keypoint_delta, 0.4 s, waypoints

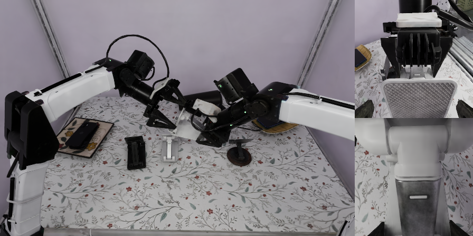R 73 453 464, -55 76 34, 37 -14 92, 66. L -3 402 491, 85 44 -28, -38 15 -91, 94. Camera 668, -1 65 76, 100 1 0

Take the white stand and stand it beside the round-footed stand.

R504499499512490543483501468 L495498502497500496501500504
